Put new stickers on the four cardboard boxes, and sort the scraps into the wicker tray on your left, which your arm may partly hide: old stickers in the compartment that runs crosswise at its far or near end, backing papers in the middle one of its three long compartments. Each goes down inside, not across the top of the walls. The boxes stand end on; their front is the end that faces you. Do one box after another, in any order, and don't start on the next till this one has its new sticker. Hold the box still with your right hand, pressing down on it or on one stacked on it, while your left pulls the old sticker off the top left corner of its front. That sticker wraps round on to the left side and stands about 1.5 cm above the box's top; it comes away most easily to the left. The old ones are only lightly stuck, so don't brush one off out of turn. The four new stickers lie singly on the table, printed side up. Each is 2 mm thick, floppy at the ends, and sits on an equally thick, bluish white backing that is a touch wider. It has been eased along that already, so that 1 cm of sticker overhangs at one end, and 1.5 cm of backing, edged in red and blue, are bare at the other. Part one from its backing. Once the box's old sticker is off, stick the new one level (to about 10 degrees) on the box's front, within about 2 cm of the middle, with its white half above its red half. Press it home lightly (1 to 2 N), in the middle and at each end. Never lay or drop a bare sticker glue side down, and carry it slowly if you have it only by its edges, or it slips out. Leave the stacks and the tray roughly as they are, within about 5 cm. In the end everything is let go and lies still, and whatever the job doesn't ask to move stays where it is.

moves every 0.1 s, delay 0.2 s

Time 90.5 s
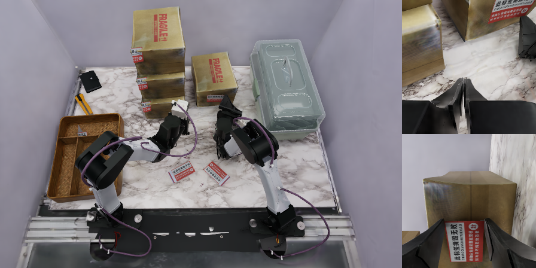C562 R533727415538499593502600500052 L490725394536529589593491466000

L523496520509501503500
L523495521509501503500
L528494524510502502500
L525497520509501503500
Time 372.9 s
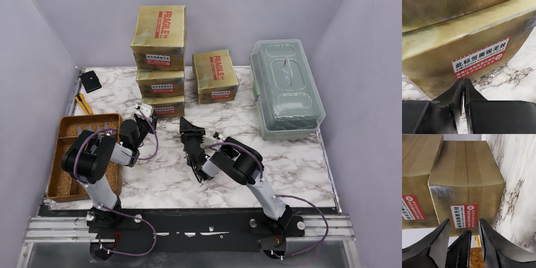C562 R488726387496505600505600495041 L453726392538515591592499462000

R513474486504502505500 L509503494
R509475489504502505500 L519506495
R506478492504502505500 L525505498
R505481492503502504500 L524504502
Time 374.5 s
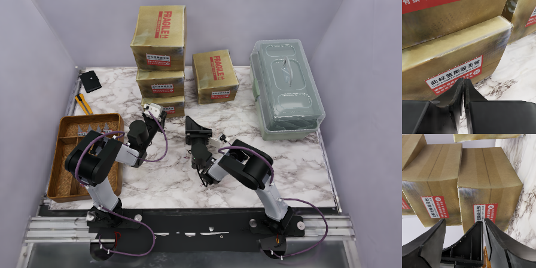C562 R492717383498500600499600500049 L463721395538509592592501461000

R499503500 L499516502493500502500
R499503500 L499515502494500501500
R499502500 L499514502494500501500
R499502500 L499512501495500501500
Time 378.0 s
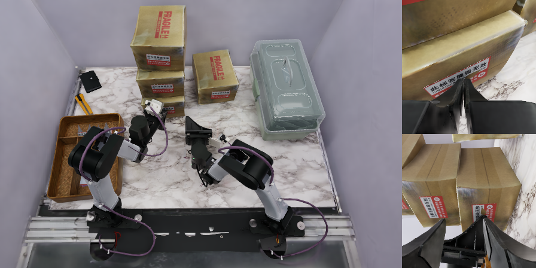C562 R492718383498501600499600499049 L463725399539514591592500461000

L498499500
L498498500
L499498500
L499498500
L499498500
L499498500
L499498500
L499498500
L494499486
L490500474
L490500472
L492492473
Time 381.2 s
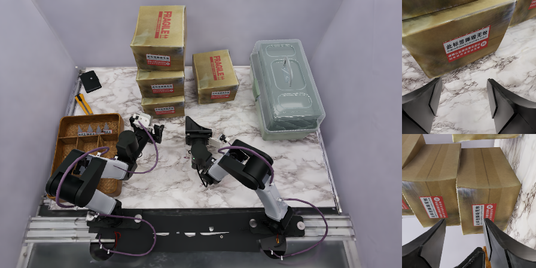C562 R492718383498501600499600499049 L455722382536515592593500463060

L503498499
L502498500
L501498501
L500498501
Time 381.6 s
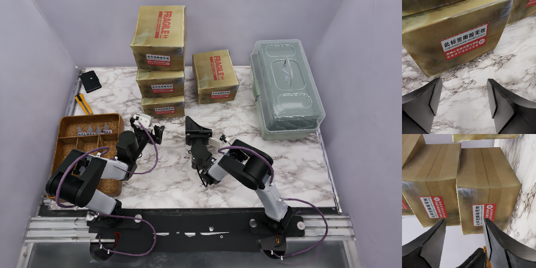C562 R492718383498501600499600499049 L455722382537515592593500462060

L500498501
L500498501
hold
hold
hold
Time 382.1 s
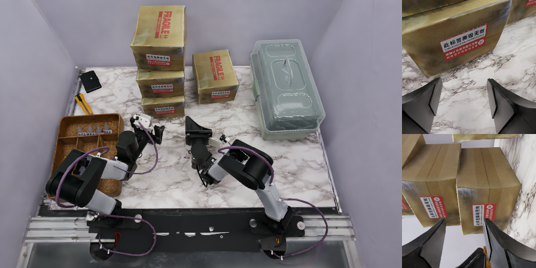C562 R492718383498501600499600499049 L455722382538514592593500462060

hold
hold
hold
L501501503499500500460
L502502505499500500460
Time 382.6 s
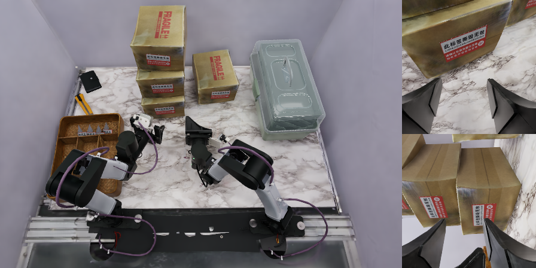C562 R492718383498501600499600499049 L455722382538514592593500462060

L505503511500500500460
L508504517500500500479
L510503522500500500484
L511500524
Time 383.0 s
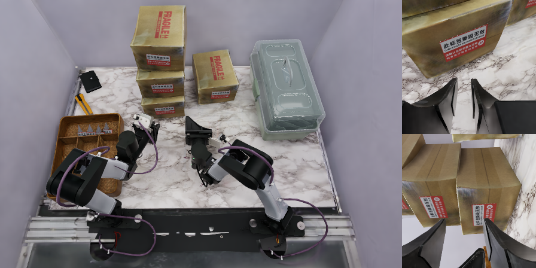C562 R492718383498501600499600499049 L456723383538515591592500462003

L511497524
L511499522
L508500517
L507500515
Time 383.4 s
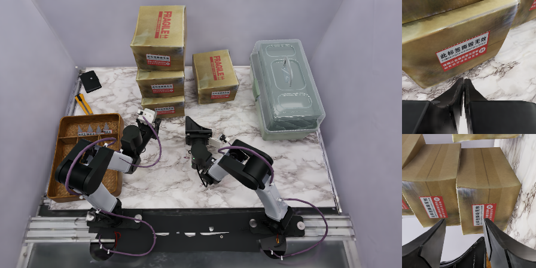C562 R492718383498501600499600499049 L458724389538515591592500462000

L507499513
L507499514
L507501514
L505501511
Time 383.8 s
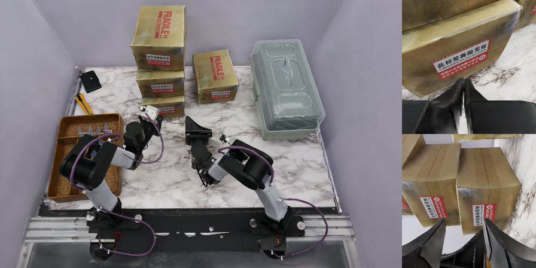C562 R492718383498501600499600499049 L460724392538515591592500461000

L505500511
L506500511
L505499510
L505500508
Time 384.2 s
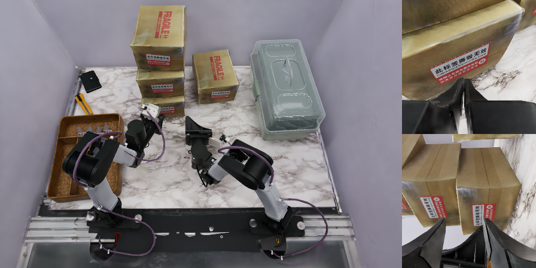C562 R492718383498501600499600499049 L461725394538515591592500461000

L503500505
L503500505
L503500505
L503499505
L502499505
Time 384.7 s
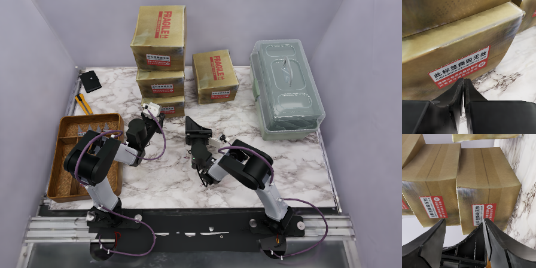C562 R492718383498501600499600499049 L461725395539515591592500461000

L500500503
L499501502
L499502500
hold
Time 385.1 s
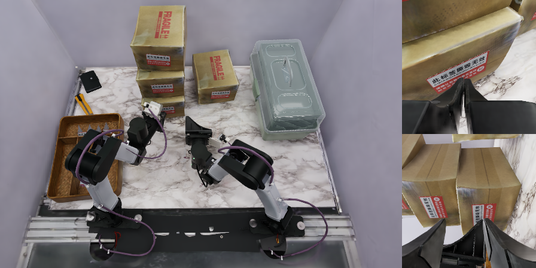C562 R492718383498501600499600499049 L462724396539514591592500461000

hold
hold
L500500502
L500501503
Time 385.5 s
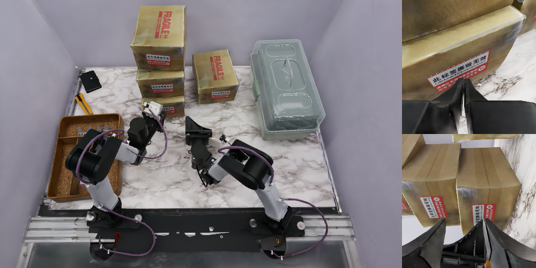C562 R492718383498501600499600499049 L462724396538514591592500462000

L500501506
L499503508
L499503507
L499503506
L499503505
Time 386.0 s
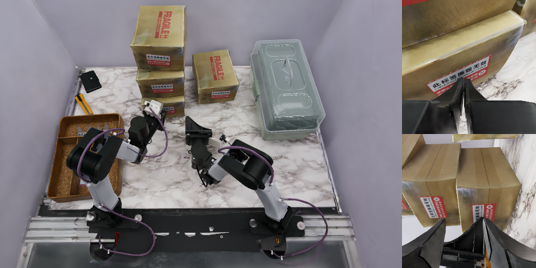C562 R492718383498501600499600499049 L463724399538513592592500462000

L499504503
L499504503
L498503503
L498503503
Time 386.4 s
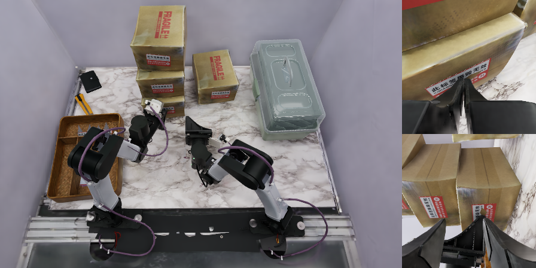C562 R492718383498501600499600499049 L463724399538513591592500461000

L498503503
L498503503
L498503503
L497502502
L496501502
L496501502
L496501502
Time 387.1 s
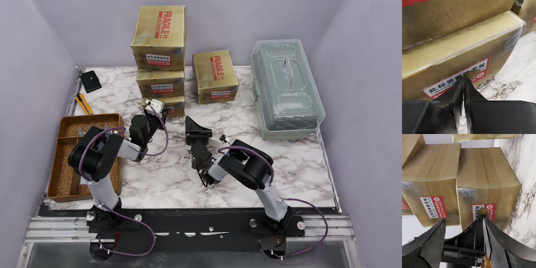C562 R492718383498501600499600499049 L464725399540514591591500460000

L496501502
L497500502
L493500487
L489500475
L489501472
L487495468
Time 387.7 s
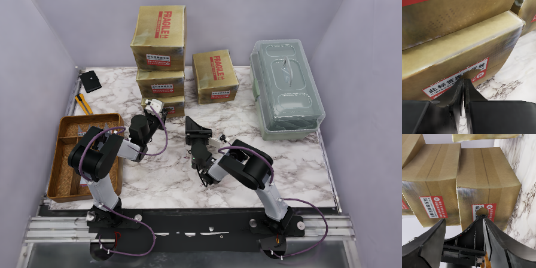C562 R492718383498501600499600499049 L463726398540515590591499460000

L489486472504498499500
L490485472504499499500
L492487478504499499500
L494488481504500499540
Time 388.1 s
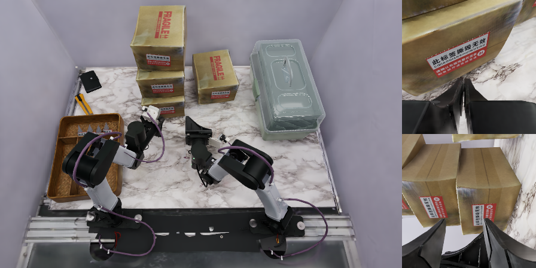C562 R492718383498501600499600499049 L459726390538518591592499461000

L495490482503500499540
L495490482502500499540
L495489483503500499522
L495492483502500500518
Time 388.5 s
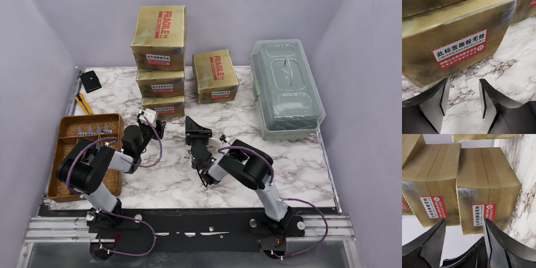C562 R492718383498501600499600499049 L458724387538516591592499461042

L495497482500500500509
L495498482
L496498485
L497501487
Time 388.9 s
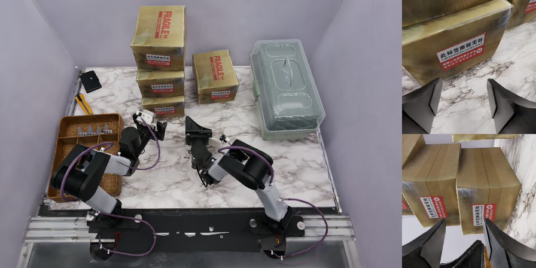C562 R492718383498501600499600499049 L457721385539513591592499461060

L497504489
L497506489
L497505489
L497504489
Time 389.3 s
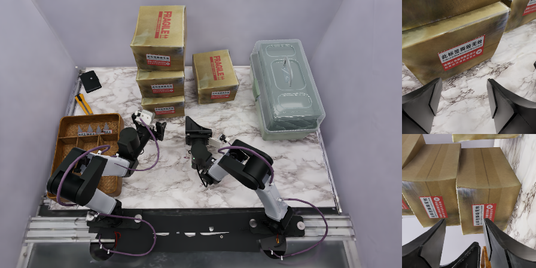C562 R492718383498501600499600499049 L457720384539513591592499461060

L498502491
L500499495
L501499498
hold
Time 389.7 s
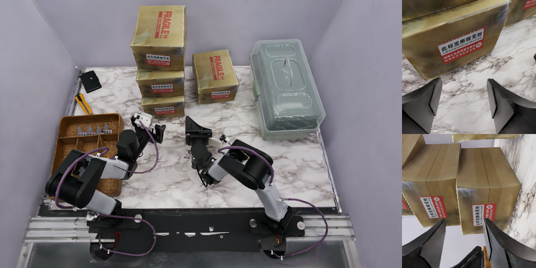C562 R492718383498501600499600499049 L456721382538514591592499461060

hold
hold
hold
hold
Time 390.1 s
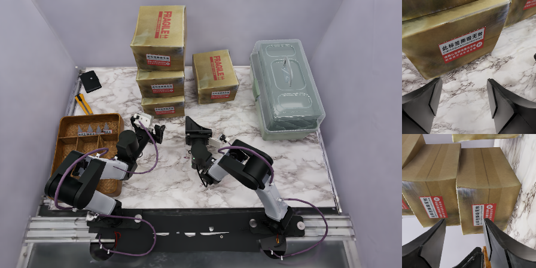C562 R492718383498501600499600499049 L456721382538514591592499462060

hold
hold
hold
hold
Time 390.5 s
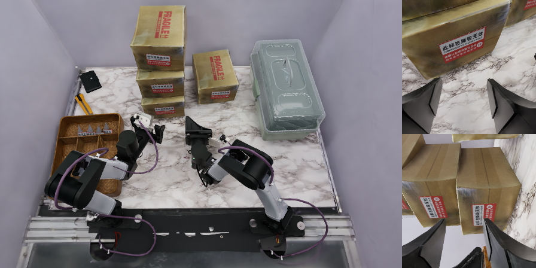C562 R492718383498501600499600499049 L456721382538514591592499462060

hold
hold
hold
hold
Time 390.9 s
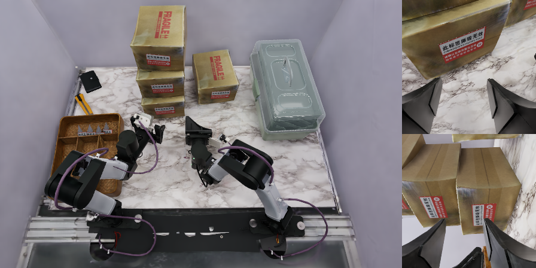C562 R492718383498501600499600499049 L456721382538514591592499462060

hold
hold
hold
hold
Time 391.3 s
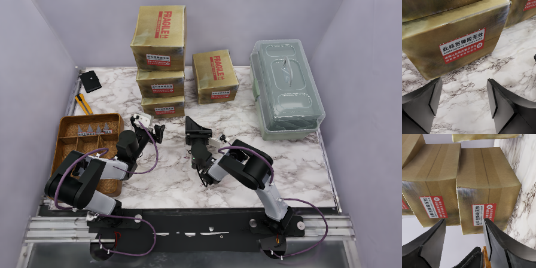C562 R492718383498501600499600499049 L456721382538514591592499462060

done
